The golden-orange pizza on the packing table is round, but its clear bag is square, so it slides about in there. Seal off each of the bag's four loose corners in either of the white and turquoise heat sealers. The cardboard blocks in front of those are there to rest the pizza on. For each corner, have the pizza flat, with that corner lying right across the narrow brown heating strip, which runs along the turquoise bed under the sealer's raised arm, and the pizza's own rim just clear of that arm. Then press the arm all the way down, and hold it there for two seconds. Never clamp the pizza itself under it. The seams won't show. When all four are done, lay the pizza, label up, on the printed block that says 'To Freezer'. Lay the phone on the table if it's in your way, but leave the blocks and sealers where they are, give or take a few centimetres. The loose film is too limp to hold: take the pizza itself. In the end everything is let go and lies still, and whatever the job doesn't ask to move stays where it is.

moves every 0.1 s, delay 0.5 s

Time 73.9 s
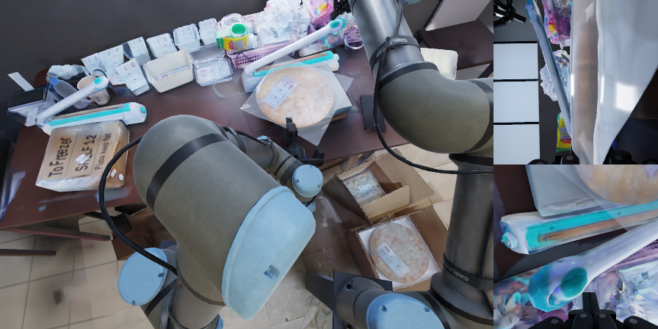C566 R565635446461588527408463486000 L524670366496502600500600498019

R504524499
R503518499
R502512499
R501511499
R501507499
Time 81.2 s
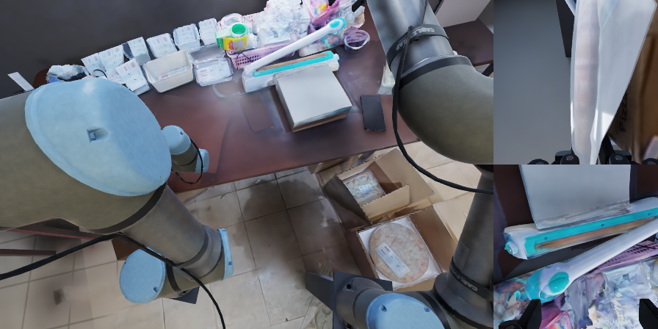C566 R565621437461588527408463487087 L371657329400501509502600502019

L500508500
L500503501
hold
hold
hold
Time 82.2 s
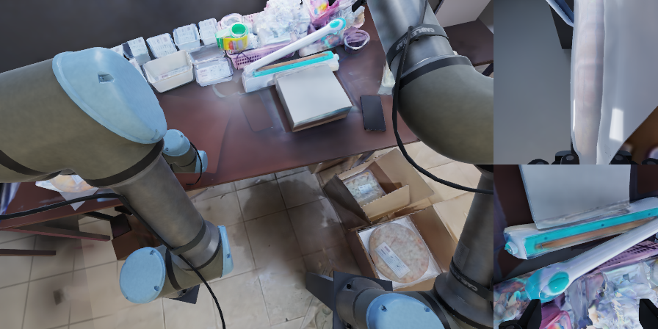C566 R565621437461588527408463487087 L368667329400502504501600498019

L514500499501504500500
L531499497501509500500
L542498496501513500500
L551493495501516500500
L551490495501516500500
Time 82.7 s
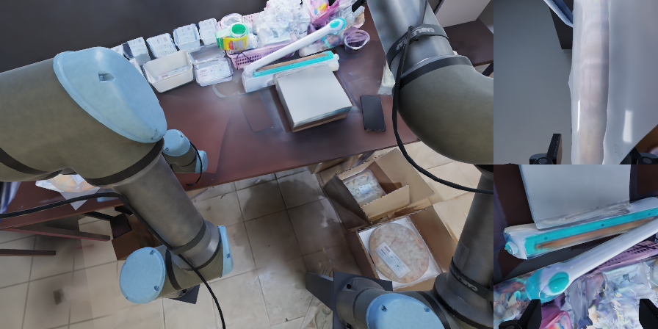C566 R565621437461588527408463487087 L368668329400502505502600497053

L549485496501516500500
L546482495500515500500
L534484497500511500500
L524488498500508500500
L510495498500504500500
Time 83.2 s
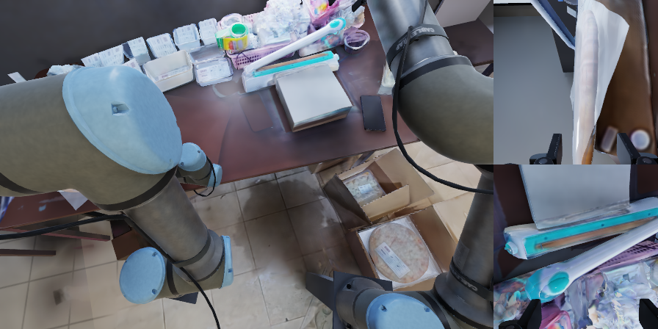C566 R565621437461588527408463487087 L387666327403502525501600499052

L504497499
hold
hold
hold
hold
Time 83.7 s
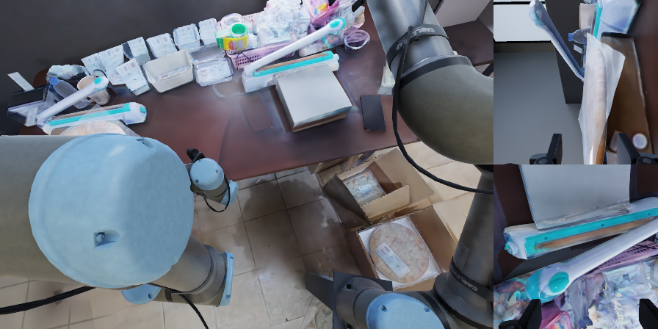C566 R565621437461588527408463487087 L401660326408501540501600499052

hold
hold
hold
hold
hold
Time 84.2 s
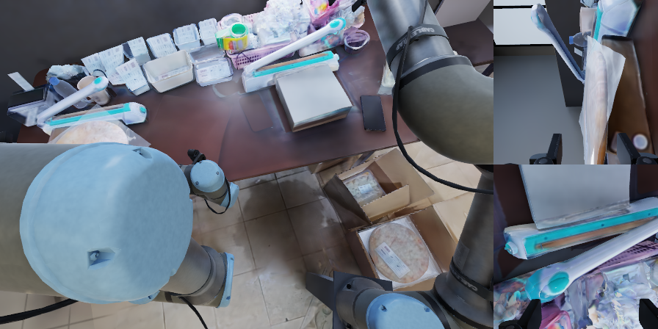C566 R565621437461588527408463487087 L402660326409502541501600499052

hold
hold
hold
hold
hold
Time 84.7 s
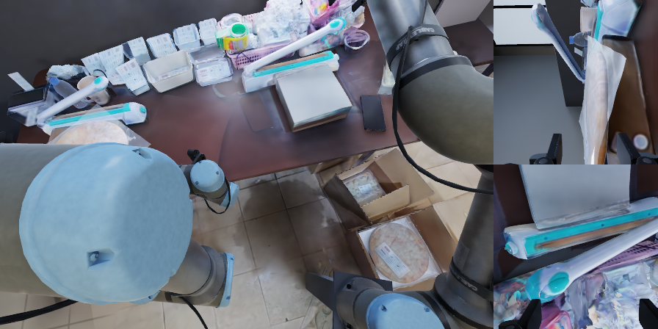C566 R565621437461588527408463487087 L401660326409502541501600499052

done
